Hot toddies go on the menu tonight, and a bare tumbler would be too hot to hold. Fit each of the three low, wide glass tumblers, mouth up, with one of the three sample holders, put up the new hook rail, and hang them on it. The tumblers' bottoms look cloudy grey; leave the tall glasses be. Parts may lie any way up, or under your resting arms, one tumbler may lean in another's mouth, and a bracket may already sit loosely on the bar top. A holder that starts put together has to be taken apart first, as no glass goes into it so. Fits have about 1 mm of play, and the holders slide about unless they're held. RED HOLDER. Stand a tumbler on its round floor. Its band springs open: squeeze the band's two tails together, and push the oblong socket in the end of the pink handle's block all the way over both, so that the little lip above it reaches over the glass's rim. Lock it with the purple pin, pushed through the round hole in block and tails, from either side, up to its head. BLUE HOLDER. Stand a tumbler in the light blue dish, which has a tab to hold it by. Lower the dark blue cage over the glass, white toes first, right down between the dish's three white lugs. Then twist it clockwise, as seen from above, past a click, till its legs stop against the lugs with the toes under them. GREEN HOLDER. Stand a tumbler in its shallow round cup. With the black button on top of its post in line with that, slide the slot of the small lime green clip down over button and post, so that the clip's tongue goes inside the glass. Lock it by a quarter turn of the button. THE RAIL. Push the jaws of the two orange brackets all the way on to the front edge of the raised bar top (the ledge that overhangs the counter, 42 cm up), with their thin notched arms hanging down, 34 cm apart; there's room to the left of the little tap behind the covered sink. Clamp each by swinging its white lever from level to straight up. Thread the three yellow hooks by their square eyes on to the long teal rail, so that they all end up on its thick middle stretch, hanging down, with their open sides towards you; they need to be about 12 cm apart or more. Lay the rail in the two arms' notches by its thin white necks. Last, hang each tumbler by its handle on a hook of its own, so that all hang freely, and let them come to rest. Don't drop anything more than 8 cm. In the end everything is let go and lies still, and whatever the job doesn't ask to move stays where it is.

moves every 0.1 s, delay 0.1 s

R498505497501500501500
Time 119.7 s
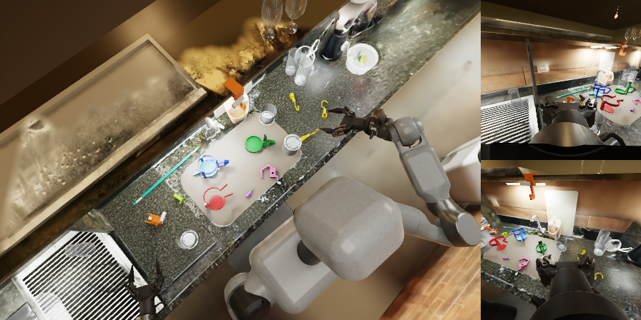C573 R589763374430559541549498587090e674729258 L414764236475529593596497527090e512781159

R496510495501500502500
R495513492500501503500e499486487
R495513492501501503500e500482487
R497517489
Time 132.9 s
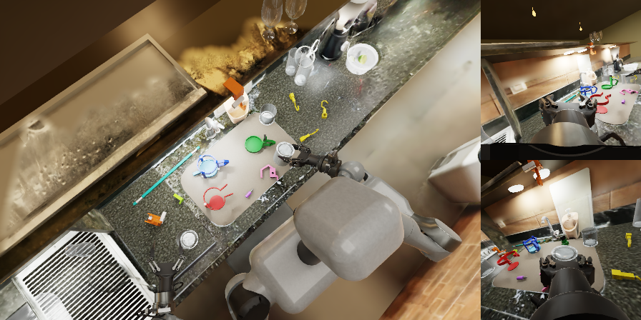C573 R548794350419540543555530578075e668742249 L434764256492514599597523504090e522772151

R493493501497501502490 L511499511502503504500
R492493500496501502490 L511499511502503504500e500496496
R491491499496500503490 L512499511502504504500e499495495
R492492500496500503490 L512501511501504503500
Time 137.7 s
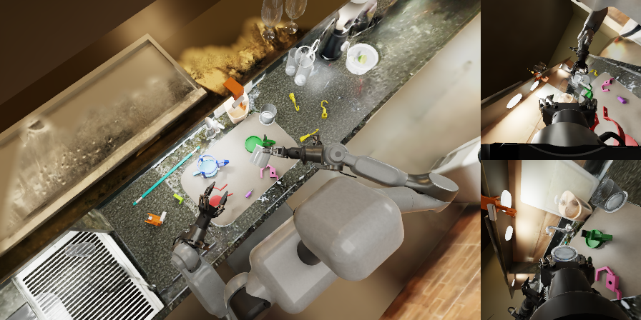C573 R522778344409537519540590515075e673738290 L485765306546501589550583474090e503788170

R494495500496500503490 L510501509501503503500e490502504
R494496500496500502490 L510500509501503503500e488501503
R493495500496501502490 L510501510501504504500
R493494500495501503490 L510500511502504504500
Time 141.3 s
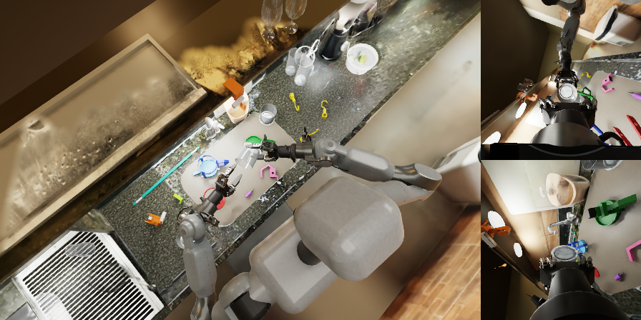C573 R509770341404528510524593474075e668747301 L503766323561506579524594474090e475786179

hold
hold
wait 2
L501501502
L503503504501499500500
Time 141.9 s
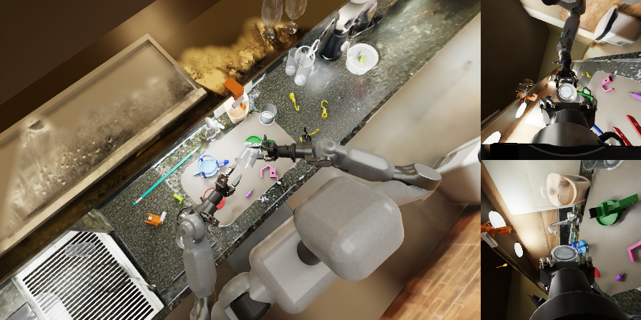C573 R509770341404527510524594474075e668747301 L503766323561506579523594474090e474786180

L506502508
L509501509e494500505
L508499508e488497505
L506501506
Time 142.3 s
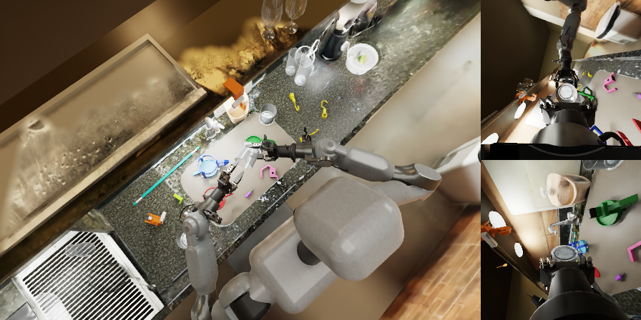C573 R509770341404527510524594474075e668747301 L505767326560505579524594476090e474787181

L505501505
L504500505
L504499504e492498503
L504499504e490496502
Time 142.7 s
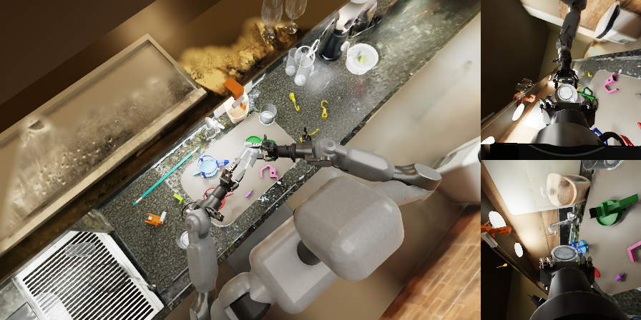C573 R509770341404527511524594474075e668747301 L507767328561505579524594476090e473787183

L504501504
L504501504
L502500502
Le496498500
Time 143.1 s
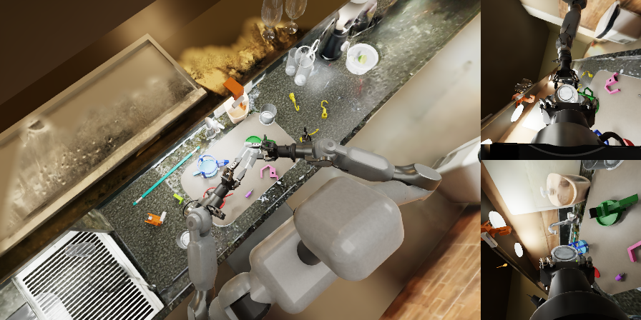C573 R509770341404527510524594474075e668747301 L508767329561505579524594475090e471786184

Le496498500
hold
hold
hold
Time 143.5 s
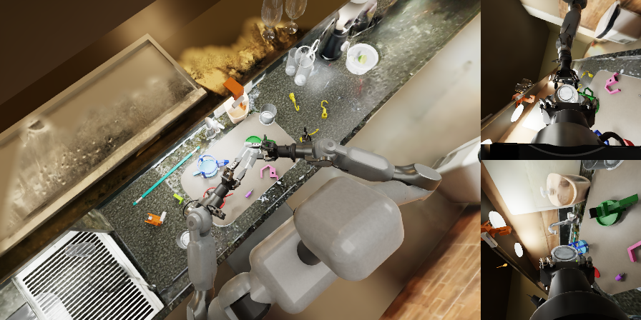C573 R509770341404527510524594474075e668747301 L508767329561505579524594475090e470786184

L500500500500500500460
L500500500500500500460
L500500500500500500460
L500500500500500500460
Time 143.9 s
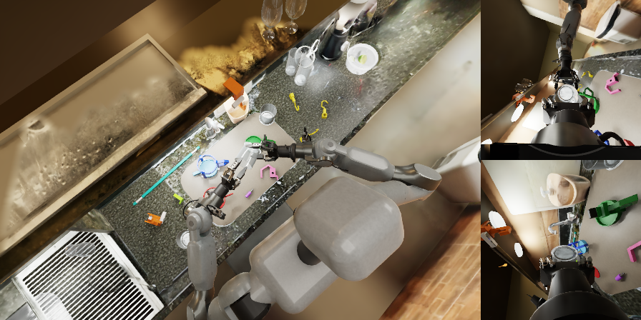C573 R509770341404527511524594474075e668747301 L508767330561505579524594476078e470786184

L500500500500500500460
L500500500500500500460
hold
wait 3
R500500500500500500514
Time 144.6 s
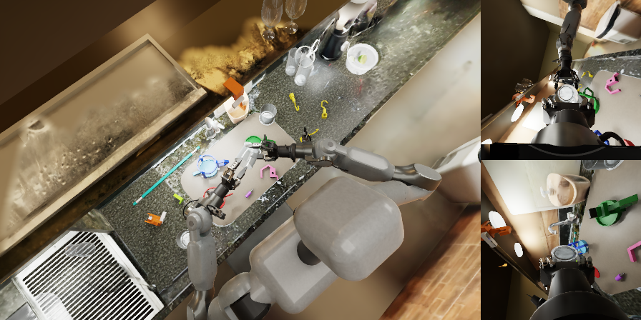C573 R509770341404527511524594474075e668747301 L508767330561505579524594476078e470786184

R500500500500500500511
R500500500500500500509
R501502499
R501502499 L500498500
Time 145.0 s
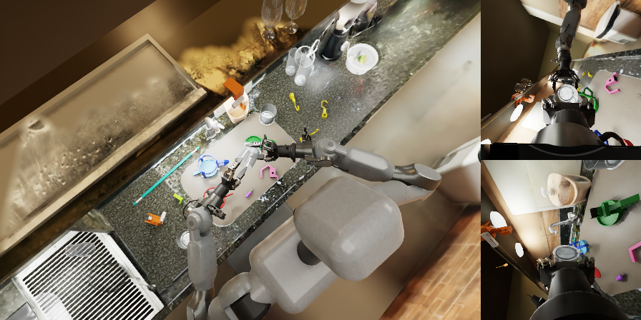C573 R509769342404527511523594474085e668747300 L508768330561506579524594475078e470786184

L500498500
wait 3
R506499500
R512497499
R515497500
R514497500 Le491495499
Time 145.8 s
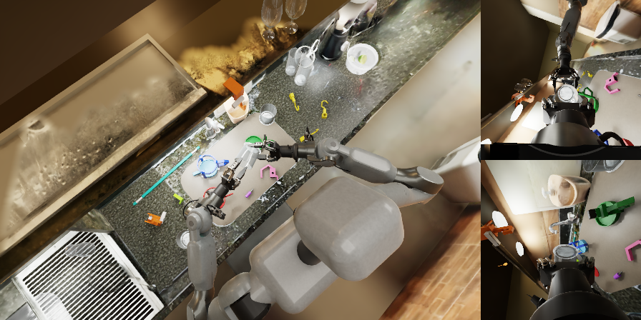C573 R512768341404527510524594475085e669747296 L508768330561506579524594475078e470785184

R514497500e501507476 Le490494498
R513497499e501507477
R511496501
R510497501
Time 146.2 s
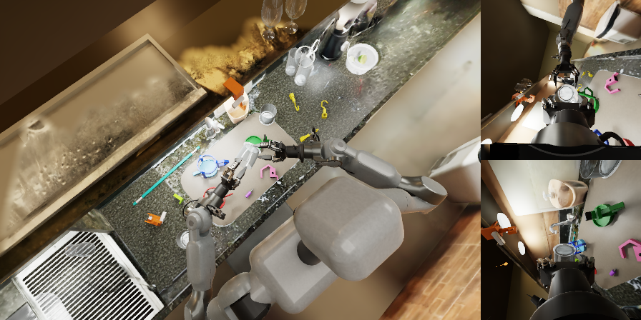C573 R517767340404527510524594474085e670748288 L508767330561505579524594475078e468784183

R509498500
R508498500 Le489493498
R508498500 Le488493498
R507498500
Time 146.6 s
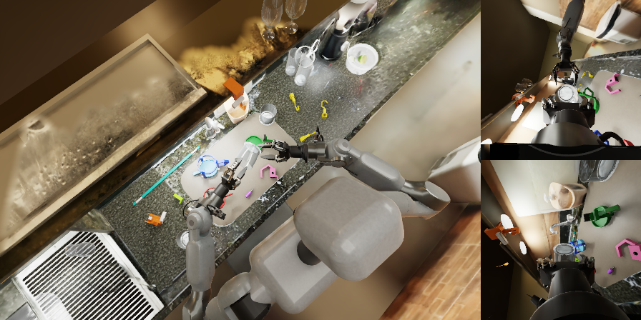C573 R521766340404527510524594474085e671747283 L508767330561506579524594475078e466783183

R506499500
R505499500
R505499500
R505499500e504491498
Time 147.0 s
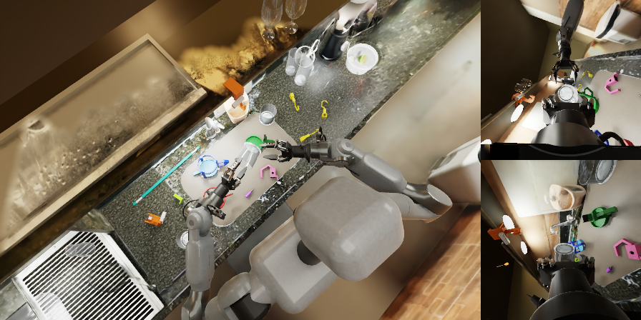C573 R523766340404527510524594474085e671746281 L508767330561505579524594475078e465783183

R505498500e504489499 Le491494499
R505499499 Le490493499
R505499499
R505499499
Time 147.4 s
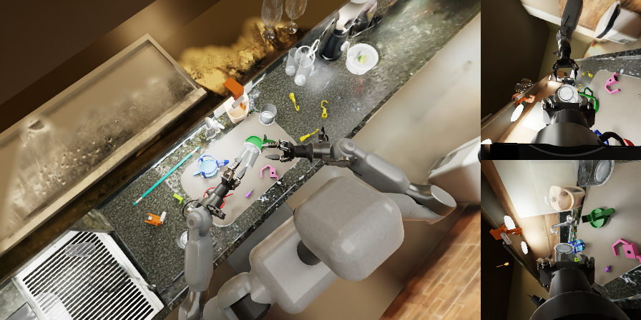C573 R525765340404527510524594474085e672743279 L508767330561506579524594475078e463781182

R505498500e504490499
R505498500e505487501
R505500499
R502500499
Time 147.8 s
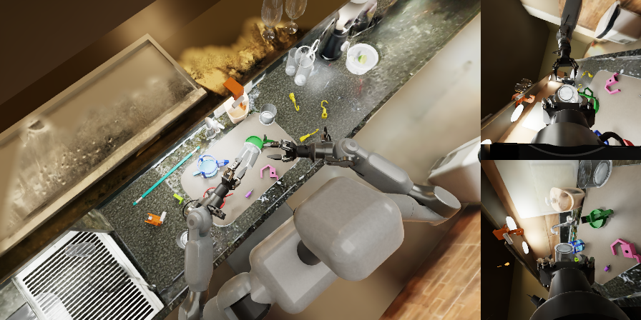C573 R527765340404527510524594474085e673741278 L508767330561505579524594475078e463781182

Le493495499
Re501495503 Le493495499
Re501495503
hold
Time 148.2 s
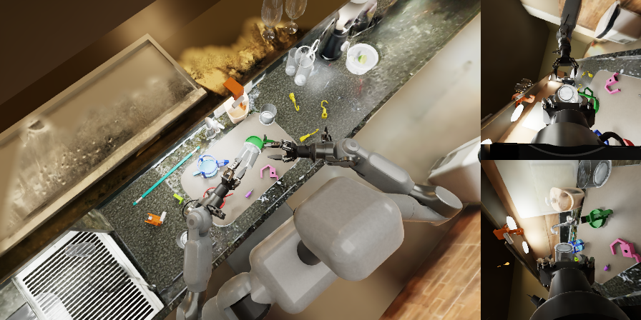C573 R527765340404527510524594474085e674740278 L508767330561506579524594475078e461780182

hold
hold
L493502500
L485504501
L481506500493501503490
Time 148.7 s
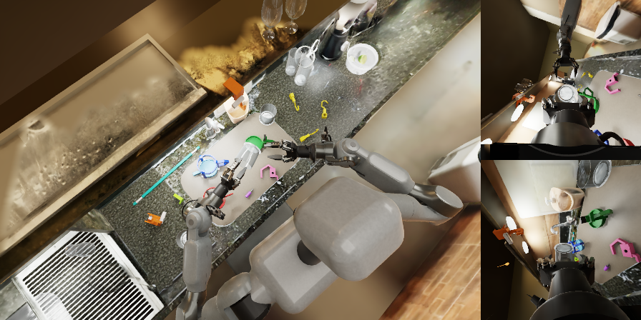C573 R527765340404527510524594474085e674739278 L506768329561505579524594475078e459778183

L481506498487502506490
L486501496486502509490
L493499493485503509490
L496498492484504509490
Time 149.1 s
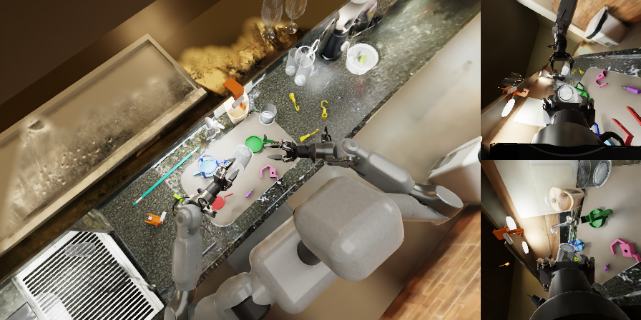C573 R527765340404527511524594474085e674739278 L500770328562528574514588454078e450773187

L495498493484503509490
L493498493485502509490
L493499492484503509490
L491499491484502509490
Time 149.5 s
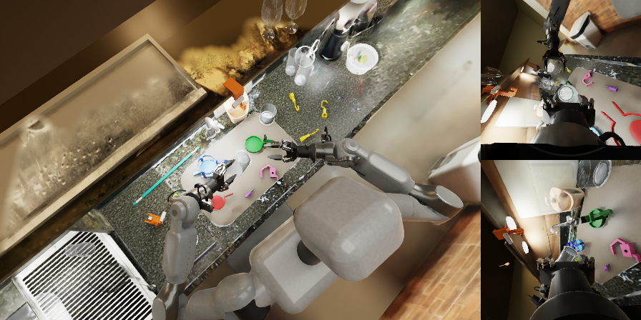C573 R527765340404527511524594474085e674739278 L498771324560553561501575434078e441767197

L489498491484501508490
L484500485483499507490
L481500482483497506490
L477500477483495506490e477463504
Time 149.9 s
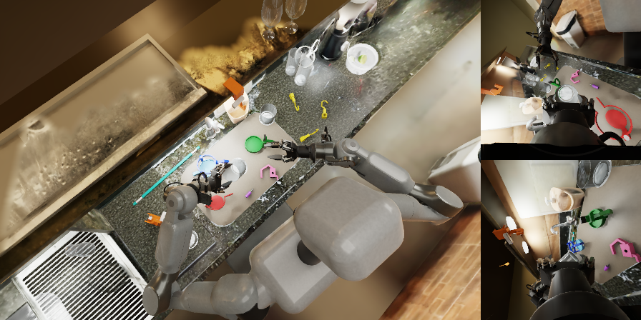C573 R527765340404527511524594474085e674739278 L493771317553571545495556417078e433759207

L475500474483494506490e476458498
L472503474483494508490
L477503476484494507490
L484502486490495504490e487466495
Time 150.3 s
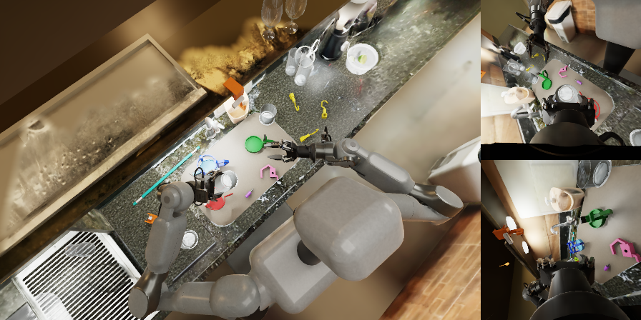C573 R527765340404527511524594474085e674739278 L485771307544585530498535406078e426745208

L484504488490496507490
L485507487488495509490
L488504491491497507490
L489505492491497507490e492464507
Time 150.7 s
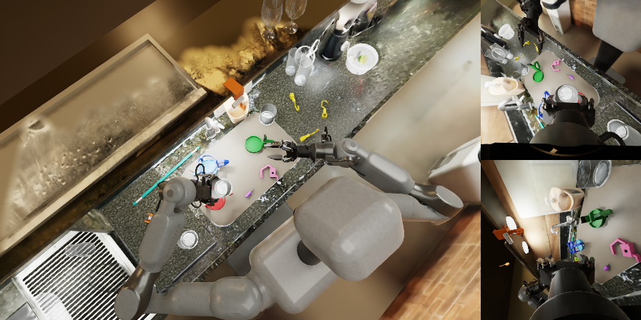C573 R527765340404527511524594474085e674739278 L481773302535592521500522402078e422731210

L489506492490496508490e493461510
L489505493491497508490
L492503496495498504490
L494503496495498503490
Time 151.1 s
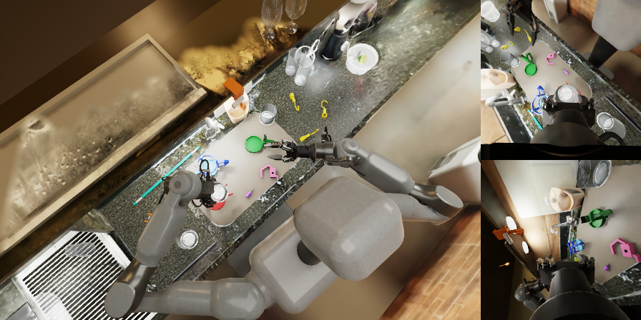C573 R527765340404527511524594474085e674739278 L478775300526596511501512401078e420719214

L494504496495498504490e499478507
L493503497495498505490e499477509
L492503497495498505490
L494503497495498504490
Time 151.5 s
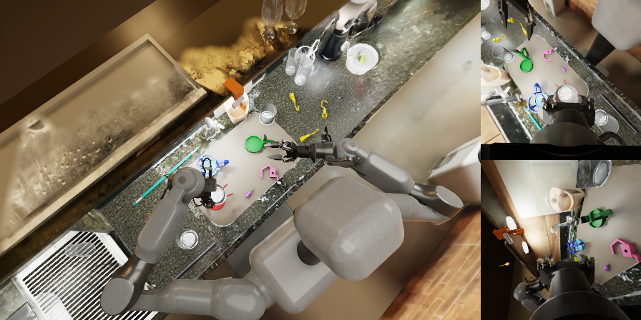C573 R527765340404527511524594474085e674739278 L477776298520598505502505400078e419712217

L494503496495498504490
L494501497496498503490e501479505
L496500499e501485501
L495500501
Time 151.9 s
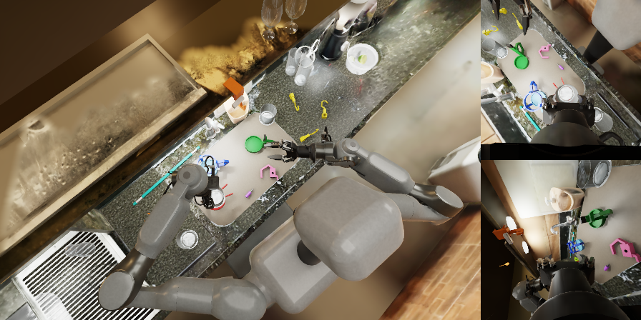C573 R527765340404527511524594474085e674739278 L476777297517599501503500400078e420707220

L496500501
L497500501
L497500501
L498500500
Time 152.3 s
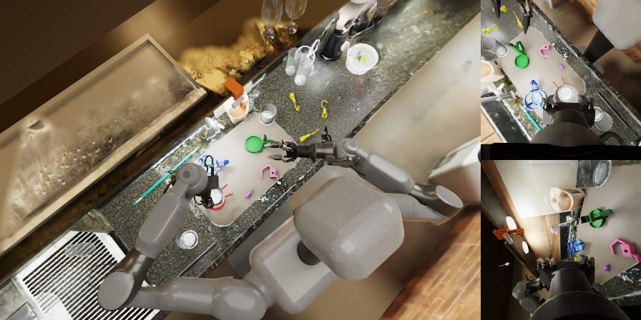C573 R527765340404527511524594474085e674739278 L476777297516599501504500400078e420706219

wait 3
L500503499501500499490
L500505498
L501509498e500491495
L502511499e501487498
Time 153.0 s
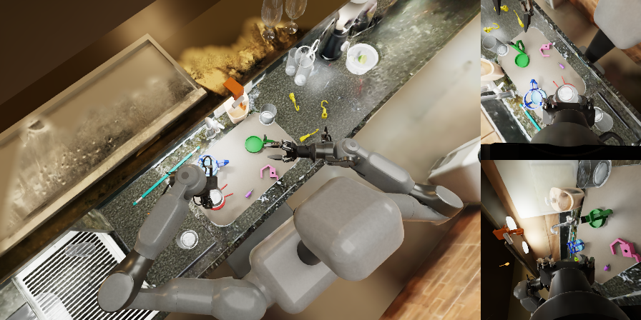C573 R527765340404527511524594474085e674739278 L476779297518598502505501400078e420706219

L500519498
L501527498
L503529497
L503524498e501495503
